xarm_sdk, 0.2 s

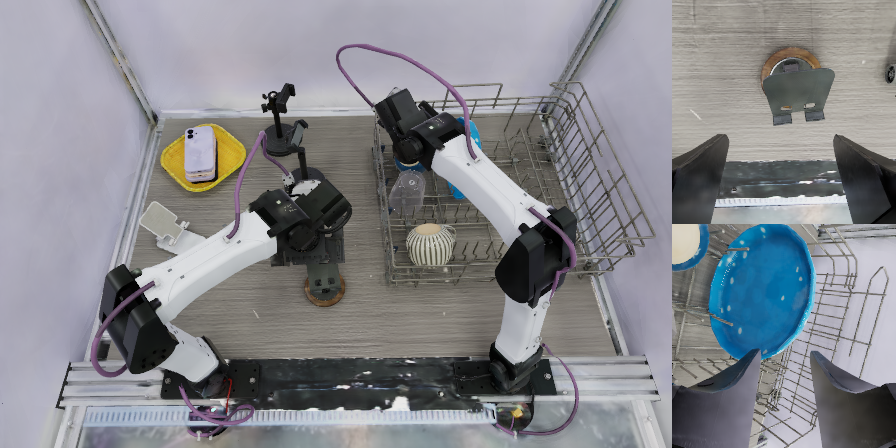R 427 -195 257, 71 -43 -56, 28 -56 78, 40. L 207 93 169, 40 -3 -92, 2 -100 4, 86. Camera -173 32 968, 50 1 -87, -1 -100 -1
right.set_servo_cartesian([427.3, -194.8, 257.4, 125.9, -16.1, 47.5])
right.set_gripper_position(393)
left.set_servo_cartesian([206.5, 92.9, 169.3, 177.7, -23.3, 1.8])
left.set_gripper_position(841)

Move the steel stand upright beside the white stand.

right.set_servo_cartesian([437.1, -216.5, 256.5, 110.8, -16.3, 39.5])
right.set_gripper_position(386)
left.set_servo_cartesian([206.7, 78.2, 130.7, 180.2, -24.4, 3.0])
left.set_gripper_position(850)
